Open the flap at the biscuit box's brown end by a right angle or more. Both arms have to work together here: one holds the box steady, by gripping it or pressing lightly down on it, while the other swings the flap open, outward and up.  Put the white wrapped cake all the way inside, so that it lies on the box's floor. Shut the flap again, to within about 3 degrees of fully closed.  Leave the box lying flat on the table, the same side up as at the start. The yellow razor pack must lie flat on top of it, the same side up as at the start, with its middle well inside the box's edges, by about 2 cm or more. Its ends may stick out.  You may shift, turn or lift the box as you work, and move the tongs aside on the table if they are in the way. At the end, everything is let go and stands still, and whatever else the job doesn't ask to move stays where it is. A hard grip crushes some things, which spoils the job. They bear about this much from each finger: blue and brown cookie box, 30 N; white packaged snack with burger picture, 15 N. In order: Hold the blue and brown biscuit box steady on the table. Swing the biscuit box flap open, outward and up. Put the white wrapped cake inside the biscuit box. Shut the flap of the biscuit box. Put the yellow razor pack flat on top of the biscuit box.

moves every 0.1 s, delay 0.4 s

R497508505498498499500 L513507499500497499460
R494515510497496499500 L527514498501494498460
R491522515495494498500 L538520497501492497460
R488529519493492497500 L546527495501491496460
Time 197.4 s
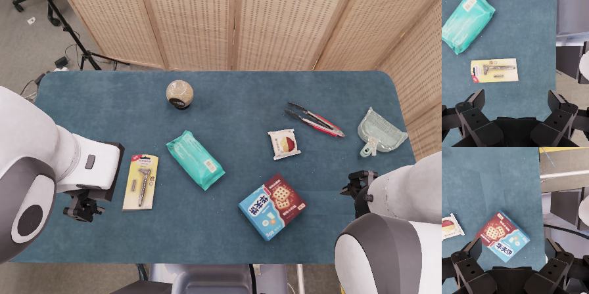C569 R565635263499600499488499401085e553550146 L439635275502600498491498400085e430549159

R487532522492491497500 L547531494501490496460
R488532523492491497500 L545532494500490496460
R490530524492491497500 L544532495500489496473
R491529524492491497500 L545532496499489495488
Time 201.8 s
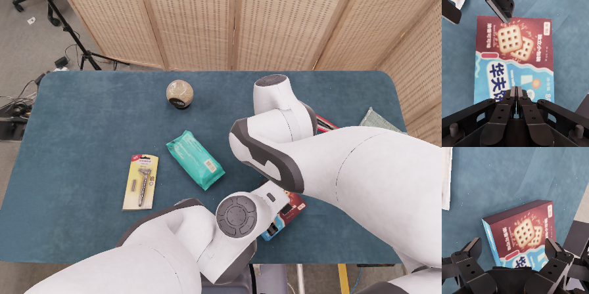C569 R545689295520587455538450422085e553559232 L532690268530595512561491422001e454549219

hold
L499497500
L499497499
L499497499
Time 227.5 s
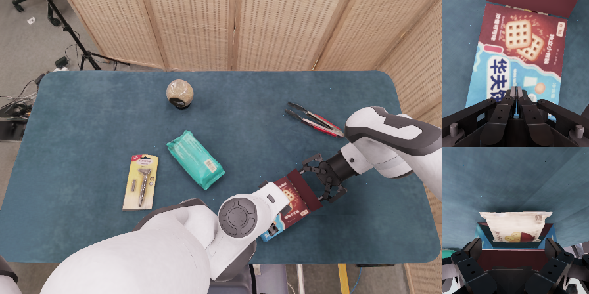C569 R568698290436568464550502413085e584567234 L533695268530595512562490422001e457552223

R515523503497496502460 L498501499
R511517499497496501460 L498501499
R507511496498496500461 L498501499
R505506495498496500477 L498501499
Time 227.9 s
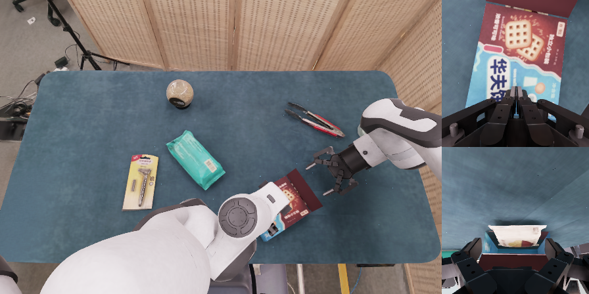C569 R576699295433566465548502412085e588572237 L533695268530595512562490422001e457552223

R500504492498496500492 L498501499
R494504488498496500500 L498501499
R485504483498496500500 L498501499
R479503480499496499500 L498501499
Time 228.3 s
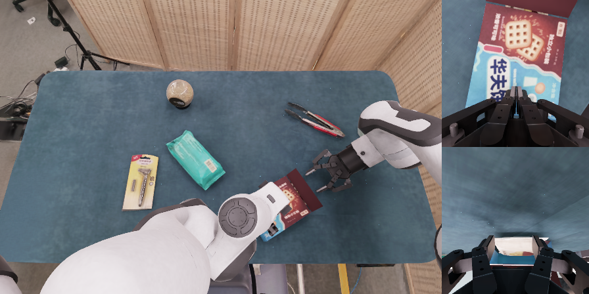C569 R576703296432564464548502412048e590576240 L533695268530595512562490422001e457552223

R476502478499497499500 L498501499
R475500478500497498500 L498501499
R474499478 L498501499
R473499479 L498501499
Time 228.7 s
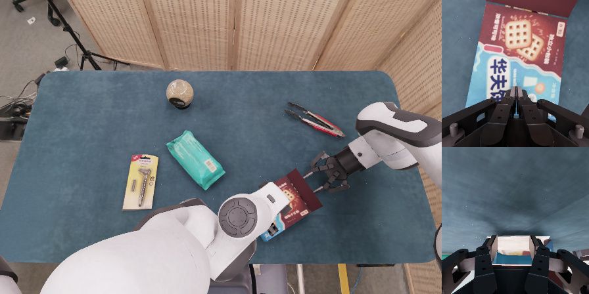C569 R573704294432563463549501413044e590576239 L533695268530595512562490422001e457552223

R476499481 L498501499
R478500483 L498501499
R485501487 L498501499
R490502491 L498501499
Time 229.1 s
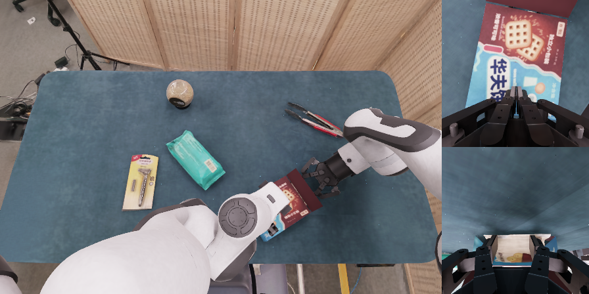C569 R566705289433563461551501414044e587573238 L533695268530595512562490422001e457552223

R495502495 L498501499
R498502497 L498501499
R510498505502501498500 L498501499
R522495511503500496500 L498501499
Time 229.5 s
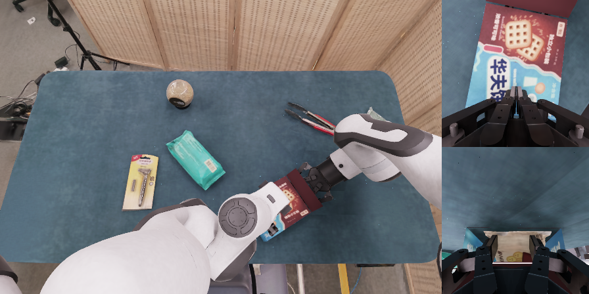C569 R560704285434563460552500414044e585570237 L533695268530595512562490422001e457552223

R536483519505500491500 L498501499
R547472525508500487500 L498501499
R543457522510499482511 L498501499
R535447514510498479511 L498501499
